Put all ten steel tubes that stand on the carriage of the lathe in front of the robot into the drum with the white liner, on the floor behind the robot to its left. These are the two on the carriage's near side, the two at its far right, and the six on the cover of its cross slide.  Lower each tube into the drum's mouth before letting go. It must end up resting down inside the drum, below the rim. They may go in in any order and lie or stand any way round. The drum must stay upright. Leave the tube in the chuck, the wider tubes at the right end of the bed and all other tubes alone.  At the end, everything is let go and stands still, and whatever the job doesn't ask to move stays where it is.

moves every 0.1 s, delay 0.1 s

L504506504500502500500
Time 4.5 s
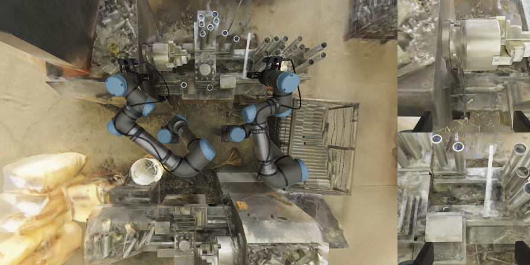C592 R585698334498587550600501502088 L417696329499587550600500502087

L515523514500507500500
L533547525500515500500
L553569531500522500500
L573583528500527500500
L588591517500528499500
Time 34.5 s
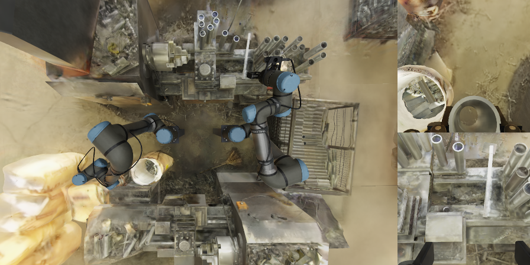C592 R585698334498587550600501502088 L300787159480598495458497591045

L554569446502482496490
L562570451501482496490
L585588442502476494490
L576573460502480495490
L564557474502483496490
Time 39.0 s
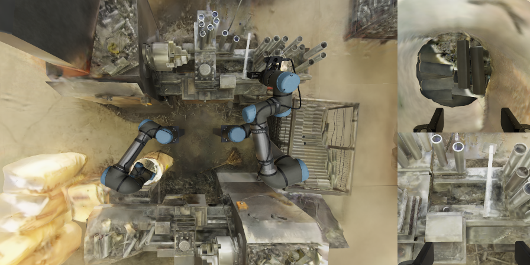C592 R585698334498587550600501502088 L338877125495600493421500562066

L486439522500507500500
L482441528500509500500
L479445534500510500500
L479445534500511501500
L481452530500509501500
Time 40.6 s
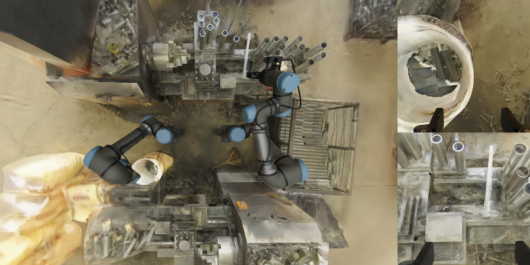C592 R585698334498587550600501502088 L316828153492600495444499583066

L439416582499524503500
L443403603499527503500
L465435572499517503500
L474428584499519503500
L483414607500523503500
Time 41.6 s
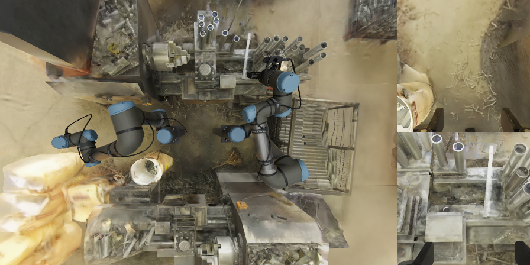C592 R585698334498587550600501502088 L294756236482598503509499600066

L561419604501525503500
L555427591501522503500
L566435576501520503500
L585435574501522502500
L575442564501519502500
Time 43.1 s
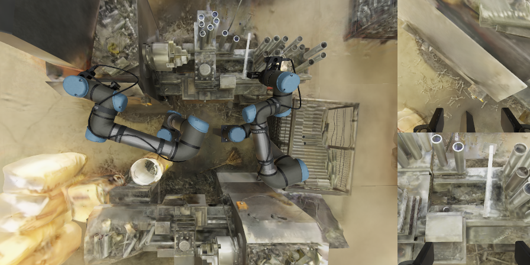C592 R585698334498587550600501502088 L374695302482596520575500566066

hold
L499499504
L497499514501503501500
L495499530501507501500
L494500547502511501500
L497501565502513502500
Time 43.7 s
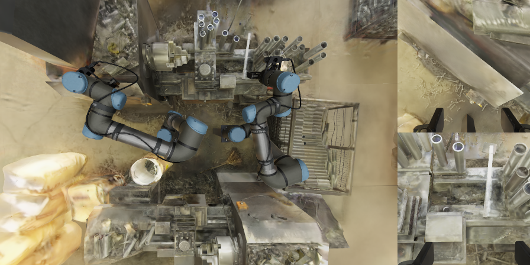C592 R585698334498587550600501502088 L373694309482596522578500562066

L503504581503516503500
L514508597503518503500
L528513610504521502500
L547520621504522502500
L568527625505523502500
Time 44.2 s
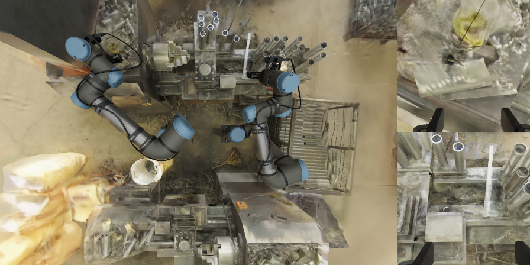C592 R585698334498587550600501502088 L378697351486594531592501538066

L590534626505523501500
L564523578503515500500
L577527573503515500500
L600534576504517500500
L590531566503515500500
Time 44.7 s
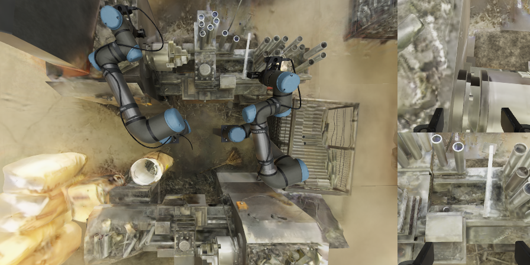C592 R585698334498587550600501502088 L411710397495591540600501509066

L594533553503514500500
L612538549504515499500
L600534541503513499500
L597534529502512499500
L604536522503513499500
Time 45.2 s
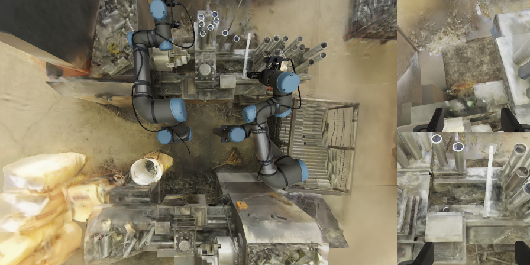C592 R585698334498587550600501502088 L458726422506589545599501485066

L634547522504516498500
L610540510503513498500
L584531503501509499500
L552520500501506499500
L522509499
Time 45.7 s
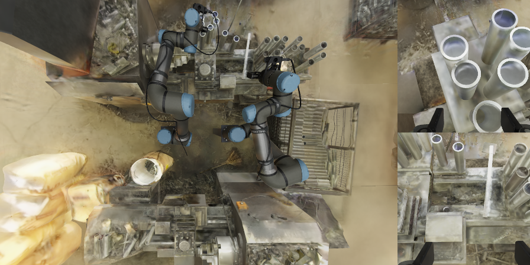C592 R585698334498587550600501502088 L503742429517587547594500467066

L505503500
L500503499
L500502499
L500502499
L500502499
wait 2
L501505498499500501500
L502509495
L502515496
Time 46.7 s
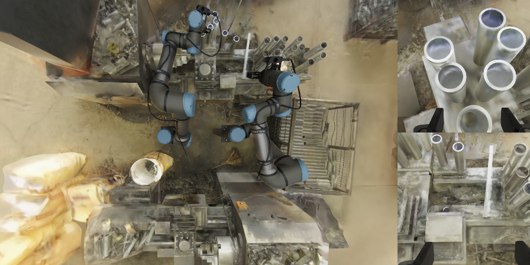C592 R585698334498587550600501502088 L507744429517587547594500465066

L501516498
L500516501
L500517500
L500517500
L500517500
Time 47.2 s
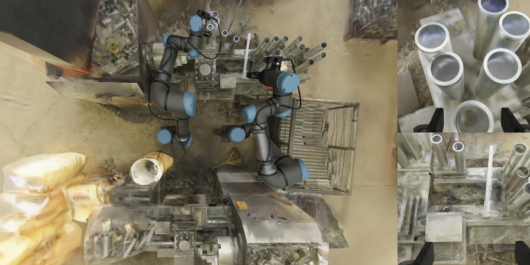C592 R585698334498587550600501502088 L507752428517587547594500465066

L500517500
L500512500
L500506500500500500460
L500501500500500500460
L500501500500500500460
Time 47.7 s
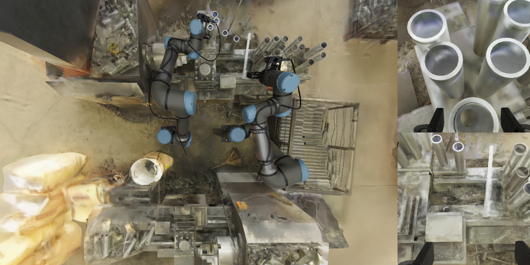C592 R585698334498587550600501502088 L507756428517587547594500465050

L500500500500500500460
L500500500500500500460
L500500500500500500460
L500500500500500500460
hold
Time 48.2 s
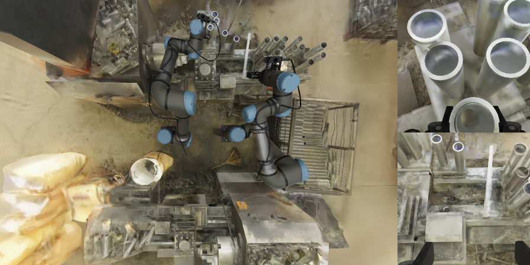C592 R585698334498587550600501502088 L507756428517587547594500465044

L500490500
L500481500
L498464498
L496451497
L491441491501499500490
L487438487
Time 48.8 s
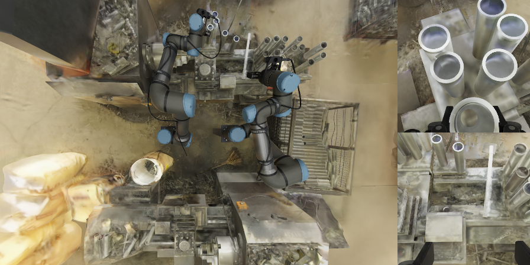C592 R585698334498587550600501502088 L506742426517587546594500465044

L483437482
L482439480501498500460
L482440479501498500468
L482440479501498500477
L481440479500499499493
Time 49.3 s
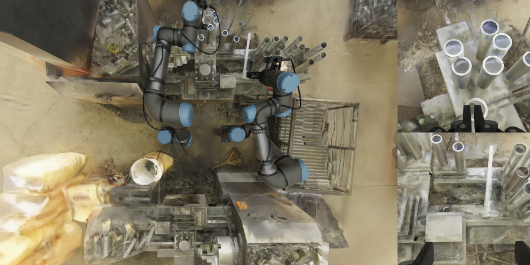C592 R585698334498587550600501502088 L499718418516587546595500468004

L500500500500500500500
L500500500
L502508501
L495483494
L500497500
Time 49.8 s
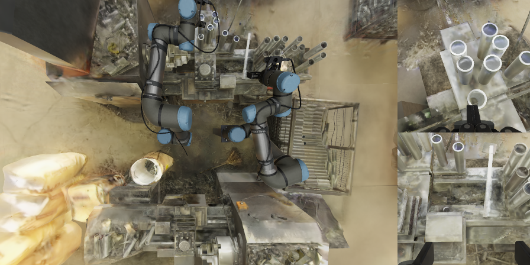C592 R585698334498587550600501502088 L497711414516587546595500468000

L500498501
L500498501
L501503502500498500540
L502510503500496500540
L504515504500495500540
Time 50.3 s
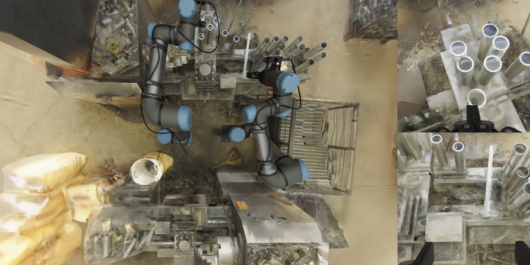C592 R585698334498587550600501502088 L497711415515587547595500469006

L504517504500495500540
L504516504500496500540
L503516504500495500527
L503516504500496500515
L503513503500496500500
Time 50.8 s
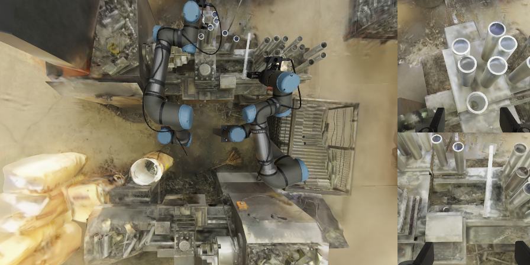C592 R585698334498587550600501502088 L499718417512587548597500476064

L503513503500497500500
L503514503500496500500
L503517503500495500500
L504517503500495499500
L504517503500495499500
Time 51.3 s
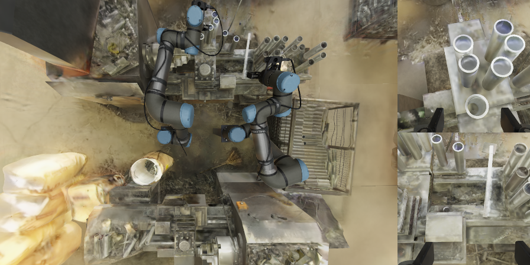C592 R585698334498587550600501502088 L500725418508587549599500483065

L504516504500496500500
L503515504500496500500
L503513503500497500500
L502512502500497500500
L503511502500497500500
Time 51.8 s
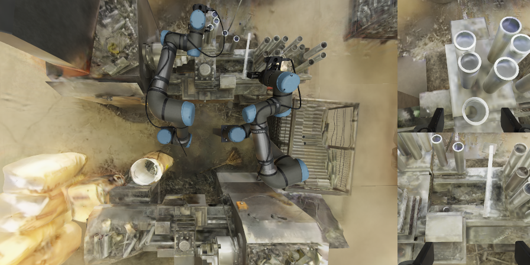C592 R585698334498587550600501502088 L502731420506587549599499489065

L502511502500497500500
L502510502500497500500
L502510502500497500500
L502509502
L502508502500498500500
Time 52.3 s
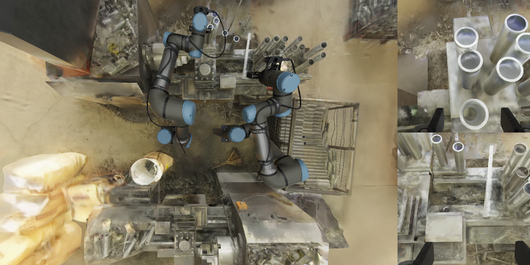C592 R585698334498587550600501502088 L503735421504587550600499493065

L501507501
L501506501500498500500
L501505501
L501506501500498500500
L501506501
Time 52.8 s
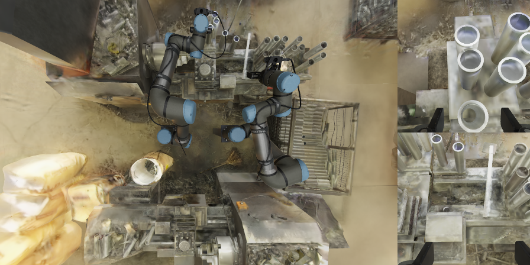C592 R585698334498587550600501502088 L503738422503586550600499496065

L501505501
L501504500500499500500
L501504500
L501504500
L501504501
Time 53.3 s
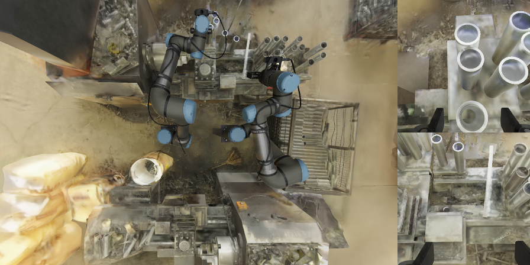C592 R585698334498587550600501502088 L503739422502586550600499497065

L500504501500499500500
L500504501
L501503500
L501503500500499500500
L501504500
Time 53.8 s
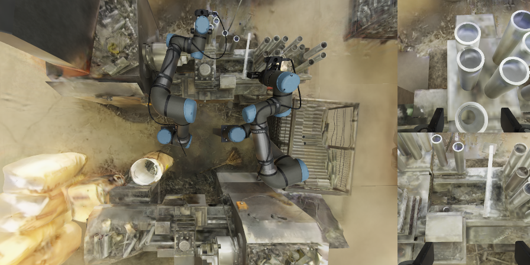C592 R585698334498587550600501502088 L504740422502586551600499498065

L500504501
L501504500500499500500
L500503500
hold
hold
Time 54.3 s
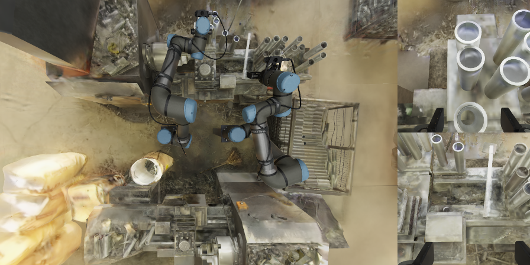C592 R585698334498587550600501502088 L504741423501586551600499500065

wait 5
L500506501499500501500
L499512502
L499513502
L500512501
L500514500
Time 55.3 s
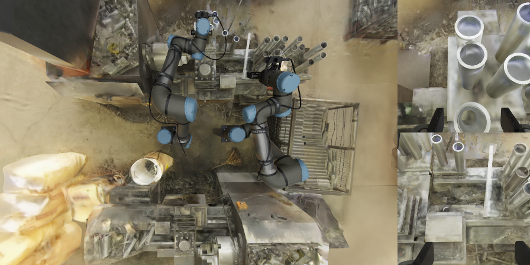C592 R585698334498587550600501502088 L504746423500587550600500500065

L500517500
L500516500
L500516500
L500516500
L500517500
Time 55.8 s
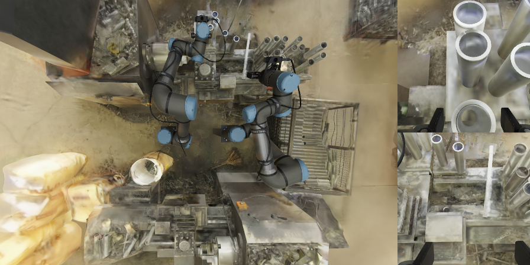C592 R585698334498587550600501502088 L504753423500587550600500500065

L500511500
L500504500500500500460
L500499501500500500460
L500499500500500500460
L501499501500500500460
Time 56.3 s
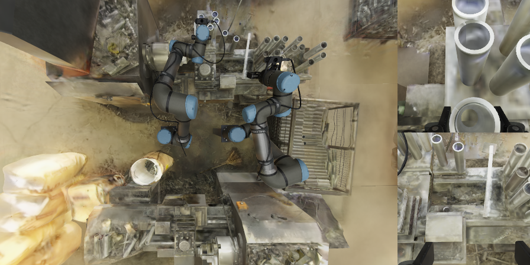C592 R585698334498587550600501502088 L504756423500587550600500500044

L501499500500500500460
L500499500500500500460
L500499500500500500460
hold
L500489500
L500481500
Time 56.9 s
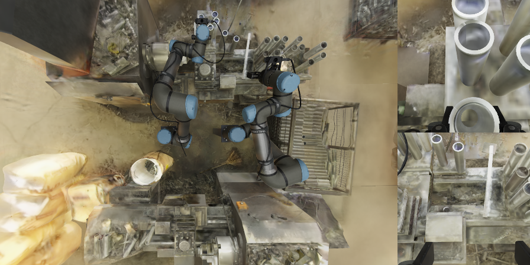C592 R585698334498587550600501502088 L504756423500587549600500500044

L500464501
L500455501
L498443500
L496439498
L490437494501499500490
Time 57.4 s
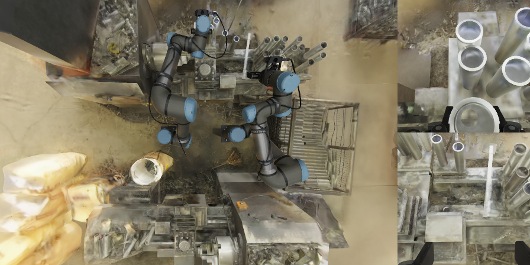C592 R585698334498587550600501502088 L503736423500587549600500500044

L485439492501498500490
L479441489500497500490
L477441488500497500490
L476442486501497500490
L476443486
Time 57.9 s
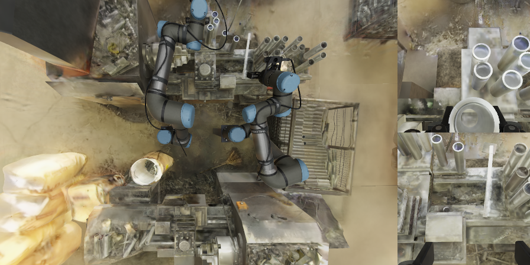C592 R585698334498587550600501502088 L495710417498587549600500504044

L478449488501498500490
L481455490500498500490
L489474494
L495487498
L499498500
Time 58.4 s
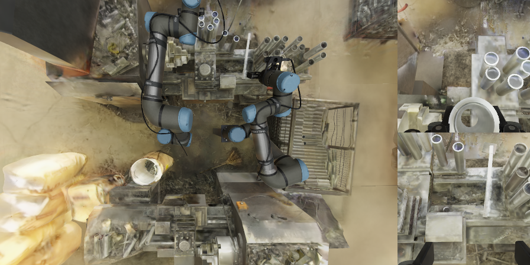C592 R585698334498587550600501502088 L488694413497587549600501506044

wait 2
L494498500
L477495500500497500490
L451491499499494500490
L424487495498491500490
L402484489497488500490
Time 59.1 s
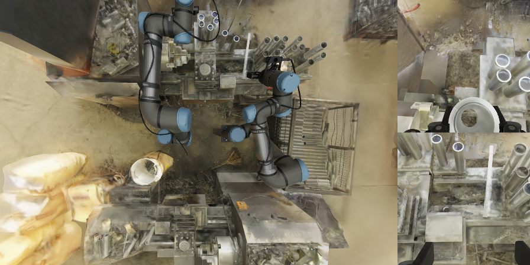C592 R585698334498587550600501502088 L476691413494587549599501511044

L386481480497486500490
L373480469496484500490
L367479455496482500490
L365479441495480499490
L370479427496479499490
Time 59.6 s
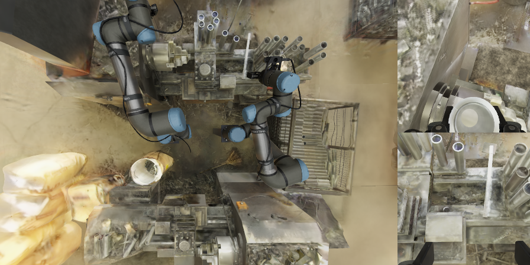C592 R585698334498587550600501502088 L416682396482590539592502538044

L377480414496479498490
L391482405496479498490
L404484399496479497490
L420486396497479497490
L437489397497480497490
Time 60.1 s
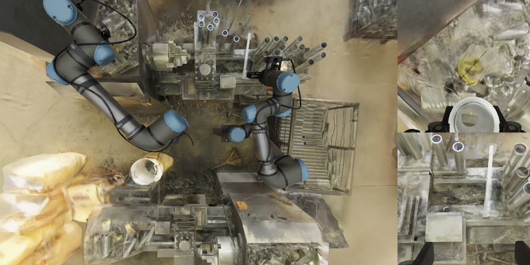C592 R585698334498587550600501502088 L367673351474593526575502567044

L452491401498481497490
L465493410498483496490
L476495420499484497490
L486497432499486497490
L493499446500489498490
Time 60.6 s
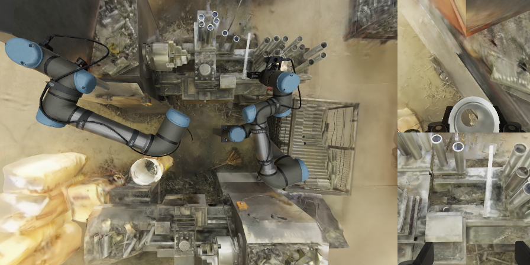C592 R585698334498587550600501502088 L352670314473595517555501583044

L496499461500492498490
L498500477500495499490
L499500490
L500501498
hold
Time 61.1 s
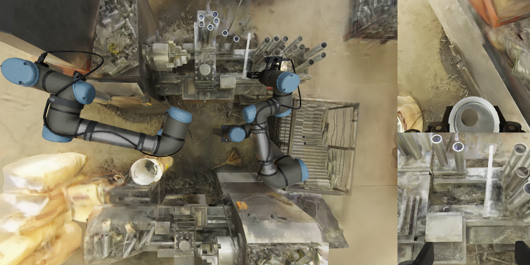C592 R585698334498587550600501502088 L351669300473595514547500588044

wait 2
L494504499
L476513494500497499490
L450527484499492499490
L424543470499487498490
L406559452499484497490
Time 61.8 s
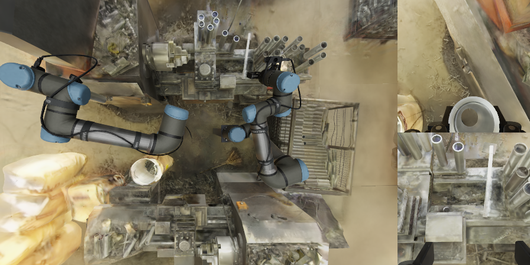C592 R585698334498587550600501502088 L336678295473596511539500592044

L394574431499481497490
L391590408499478496490
L432561435499485498490
L438570418499483497490
L440588392499480497490
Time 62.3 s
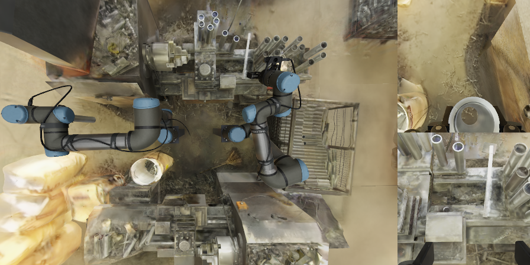C592 R585698334498587550600501502088 L298708264475597503514500599045

L449579401500482497490
L468583395500482497490
L481599374501479497490
L486589386500481496490
L507587391501482497490
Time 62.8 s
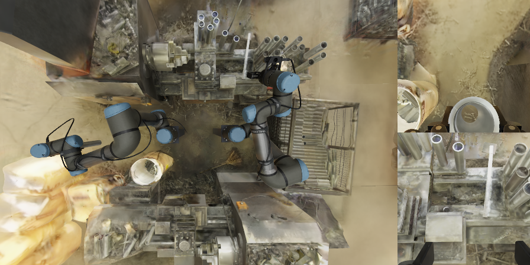C592 R585698334498587550600501502088 L281749212480598496482500598045

L527599379501479497490
L527588392501481497490
L542582407501482497490
L559588406501480497490
L555578417501482497490
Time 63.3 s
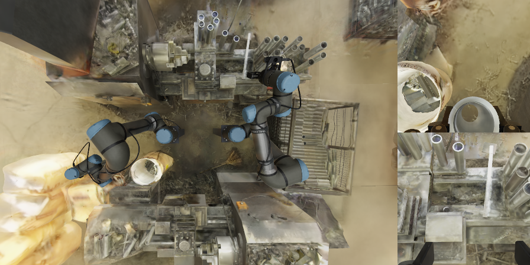C592 R585698334498587550600501502088 L294787166486599492455500589044

L560569435502484498490
L570570440502483498490
L564561448502485498490
L558551464502487498490
L559548470502487499490
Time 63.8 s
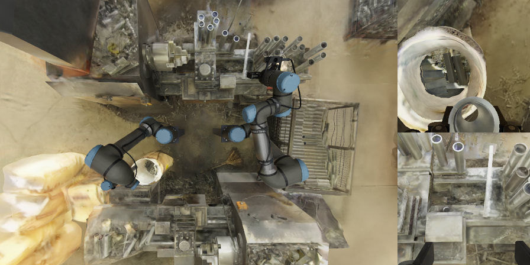C592 R585698334498587550600501502088 L323819136492599492433500574044

L575558467502485498490
L555541481501489499490
L534524491501493499490
L514510497501497500490
L503503500
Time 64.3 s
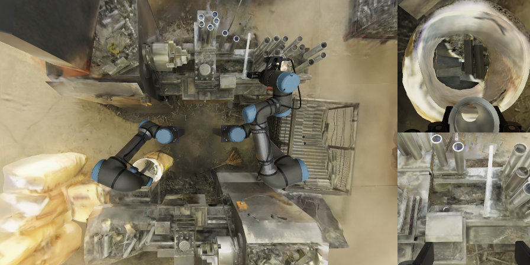C592 R585698334498587550600501502088 L347837127495600493421500561044

hold
hold
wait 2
L499506498
L496520491
L491541483
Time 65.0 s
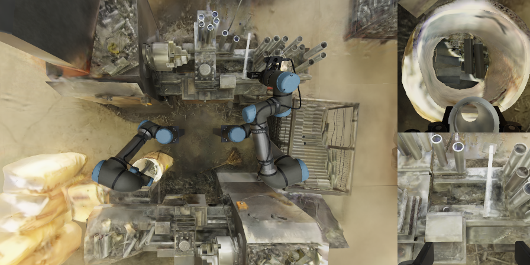C592 R585698334498587550600501502088 L347839126494600494421499561044

L488562477
L487581478
L488595481
L491605489
L495607497
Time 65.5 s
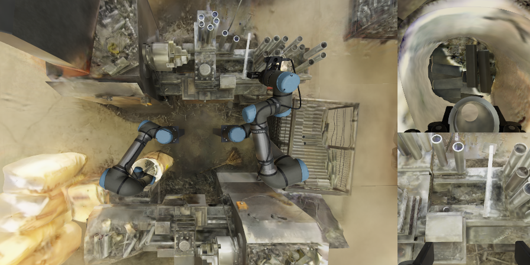C592 R585698334498587550600501502088 L343872117494600493421500562044

L499603506
L502590511
L504571512
L503544510
L501520504
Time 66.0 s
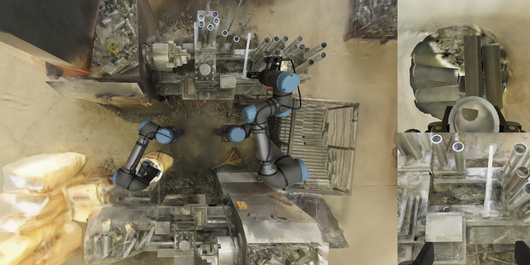C592 R585698334498587550600501502088 L343913120494600494421499562044

L500504501
hold
hold
hold
L499500499499500500521
